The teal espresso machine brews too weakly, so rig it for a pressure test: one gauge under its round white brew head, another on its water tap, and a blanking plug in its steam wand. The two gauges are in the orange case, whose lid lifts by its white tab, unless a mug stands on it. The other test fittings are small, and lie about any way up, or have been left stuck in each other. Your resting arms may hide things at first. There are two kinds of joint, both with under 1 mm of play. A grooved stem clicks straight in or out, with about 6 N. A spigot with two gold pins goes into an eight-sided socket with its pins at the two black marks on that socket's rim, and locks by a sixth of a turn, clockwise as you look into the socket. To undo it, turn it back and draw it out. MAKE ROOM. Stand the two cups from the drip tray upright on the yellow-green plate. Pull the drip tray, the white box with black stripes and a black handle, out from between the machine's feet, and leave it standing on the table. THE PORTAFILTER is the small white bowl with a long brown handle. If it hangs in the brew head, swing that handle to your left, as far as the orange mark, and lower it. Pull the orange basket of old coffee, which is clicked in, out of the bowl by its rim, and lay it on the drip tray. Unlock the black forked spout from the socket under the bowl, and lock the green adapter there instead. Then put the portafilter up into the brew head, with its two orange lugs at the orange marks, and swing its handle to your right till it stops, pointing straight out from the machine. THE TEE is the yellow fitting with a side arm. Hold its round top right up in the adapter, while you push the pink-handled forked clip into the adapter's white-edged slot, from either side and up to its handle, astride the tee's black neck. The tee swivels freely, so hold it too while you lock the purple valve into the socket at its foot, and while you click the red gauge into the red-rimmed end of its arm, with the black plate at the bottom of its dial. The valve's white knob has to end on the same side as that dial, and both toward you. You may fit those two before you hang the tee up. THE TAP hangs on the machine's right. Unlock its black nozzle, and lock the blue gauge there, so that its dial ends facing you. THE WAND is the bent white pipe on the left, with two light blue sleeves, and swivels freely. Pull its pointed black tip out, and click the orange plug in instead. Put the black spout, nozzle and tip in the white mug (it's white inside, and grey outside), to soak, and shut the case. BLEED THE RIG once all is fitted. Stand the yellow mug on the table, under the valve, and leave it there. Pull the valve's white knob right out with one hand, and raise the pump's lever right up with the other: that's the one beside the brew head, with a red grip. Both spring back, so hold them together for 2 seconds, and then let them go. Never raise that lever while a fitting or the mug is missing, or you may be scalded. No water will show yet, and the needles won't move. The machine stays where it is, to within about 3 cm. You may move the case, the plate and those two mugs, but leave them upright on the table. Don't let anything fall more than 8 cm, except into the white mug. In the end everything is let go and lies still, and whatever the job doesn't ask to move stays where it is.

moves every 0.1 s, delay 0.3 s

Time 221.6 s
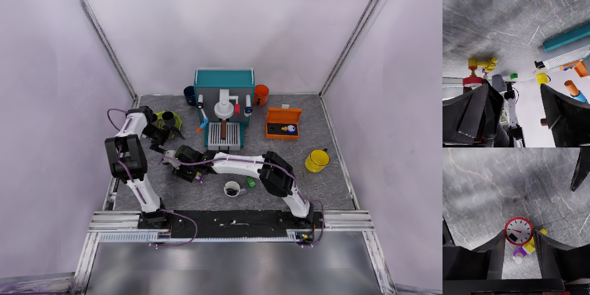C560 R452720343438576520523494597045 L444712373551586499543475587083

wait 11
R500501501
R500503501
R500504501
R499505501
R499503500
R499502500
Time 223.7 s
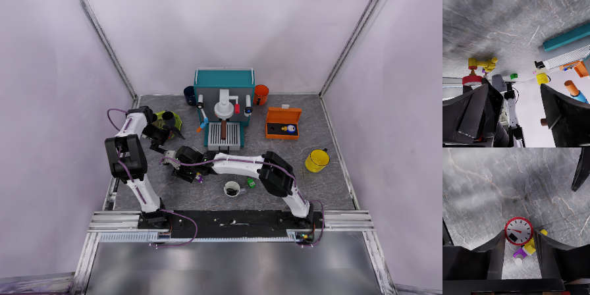C560 R452721343437575520523494597045 L444712373551586499543475587083

hold
R500504500
R501507500
R502509500499500499490
R503510500
R502510500499501499490
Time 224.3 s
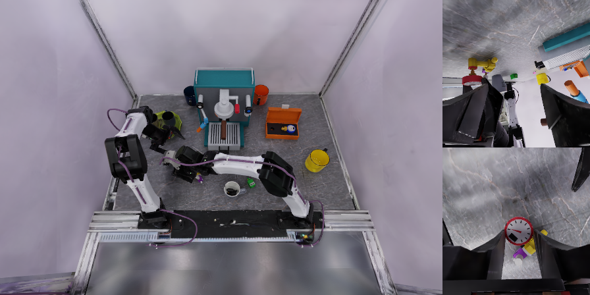C560 R451721343437575520523494597045 L444712373551586499543475587083

R502512500
R503513500
R505515500498501497490
R506516499498501497490
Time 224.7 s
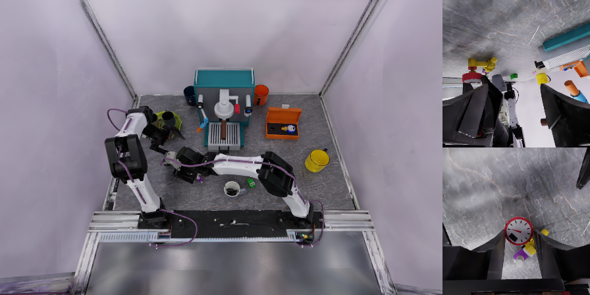C560 R452723343437575520523494597045 L444712373551586499543475587083

R507517499498501496490
R508520499497501495490
R508518499497501495490
R508519499498501496490
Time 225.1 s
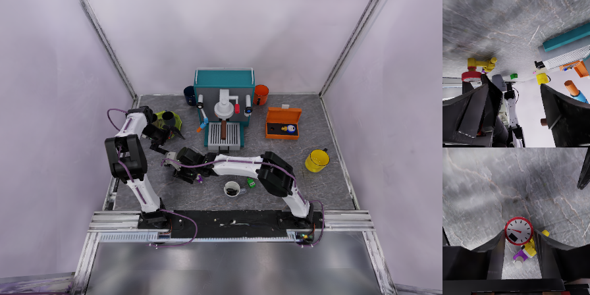C560 R452724343436574520523494597045 L444712373551586499543475587083

R510521499498501497490
R509521498497501494490
R509521497496501490490
R509521498496501491490
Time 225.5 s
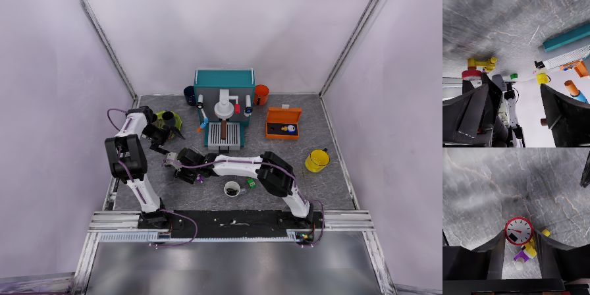C560 R452724343436574520523494597045 L444712373551586499543475587083

R509521499497501492490
R509521499497501494490
R509521499497501494490
R509521499497501493490
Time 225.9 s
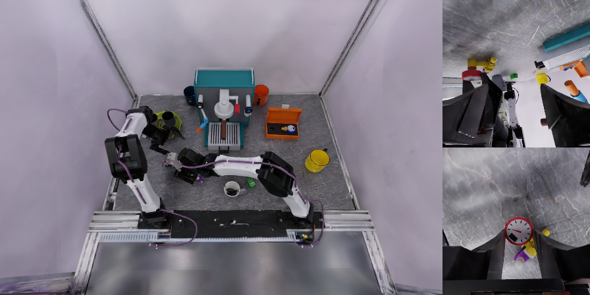C560 R452724343436574520523494597045 L444712373551586499543475587083

R509521499497501493490
R509521499497501494490
R509521499497501494490
R509521499497501494490
R508520499498501494490
R508520499498501494490
R508520499498501494490
R505511499499501496518
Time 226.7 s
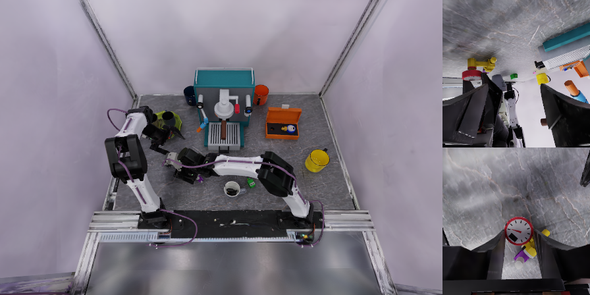C560 R452724343436574520523494597045 L444712373551586499543475587083

R501503500500500499518
R501503500500500499517
R499498501
R497491501501500503500
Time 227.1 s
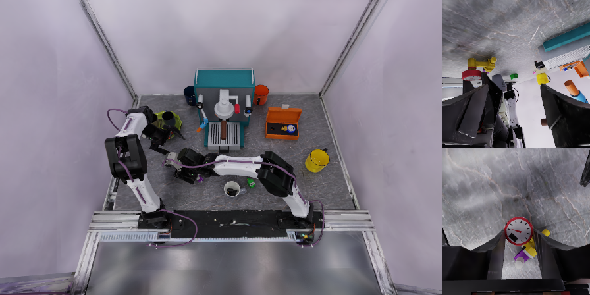C560 R452725343437575519523494597053 L444712373551586499543475587083

R496490501501500503500
R496490501501500503500
R496490501502500503500
R496490501502500503500
R496490501502500503500
R496491501501500503500
R496491501501500503500
R496491501501500503500
R497491501
R497492500
R498493500
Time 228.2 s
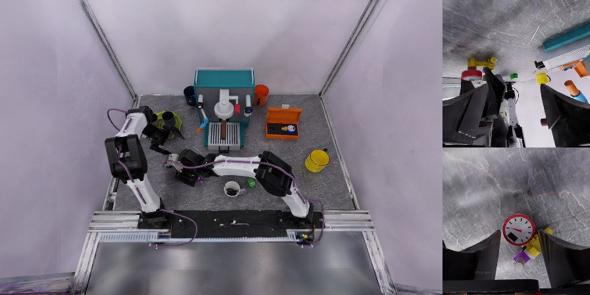C560 R453728343439577519523495597062 L444712373551586499543475587083

R499493500
R500494501
R500496500
hold
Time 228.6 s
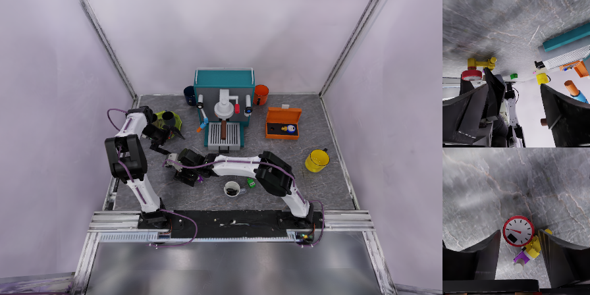C560 R453727343438576519523495597062 L444712373551586499543475587083

hold
R501503499
R501503500
R501503500
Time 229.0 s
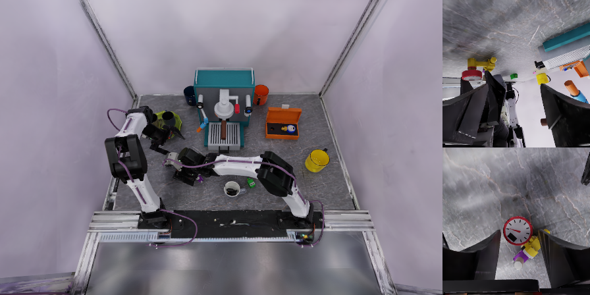C560 R452725343436575520523494597062 L444712372551586499543475587083

R501502500
R500502499
R500502499
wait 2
R505492498 L500500500500500500460
R510481496 L500500500500500500460
R521471494500502499500 L502494501502501502468
R529461493500503500500 L505488501504502504495
R545457493500508500500 L513471501511504509500
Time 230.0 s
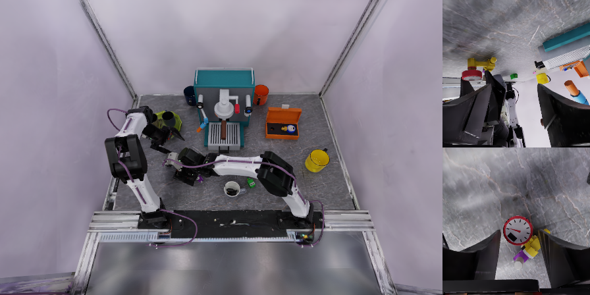C560 R453725343437575519523494597062 L444712372551586499543475587059

R558459495500512499500 L519455502517506513500
R570468499500517497500 L528440504524509517500
R575475505500520497500 L530435506528509520500
R577485512499523496500 L531439507530509523500
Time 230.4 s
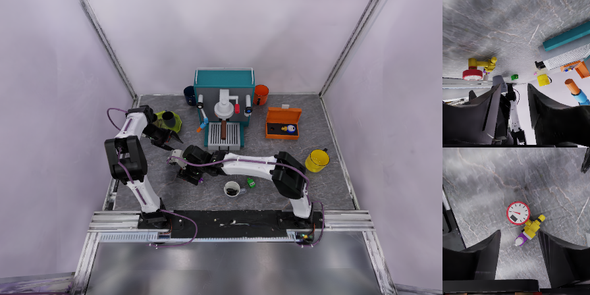C560 R460714340435573521525495597062 L445709372548588501546474585041

R578494517499525496500 L531445506530508525500
R577502524499526496500 L531452508531508526500
R576507528499526495500 L529455511533507526500
R574509533499525496500 L526461513534506526500
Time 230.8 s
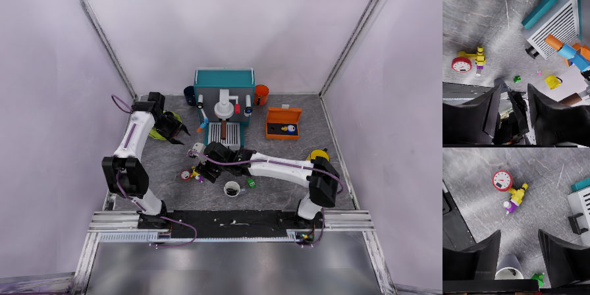C560 R482703340438572532542495591062 L456690371533592521563462568041

R571510536499524496500 L525463518536505524500
R569511538499522496500 L524465521537504522500
R567511538499520496500 L525465524537504520500
R565511540499518496500 L524467524537504519500
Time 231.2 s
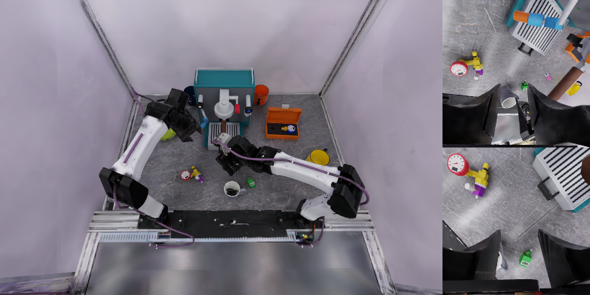C560 R504702349448572546563496577062 L469680368517590541581464546041

R562512540498516496500 L524470523537505518500
R558512542498513497500 L523475522535504517500
R554512543499511497500 L523479519534504517500
R551515546499510497500 L524481519533504516500
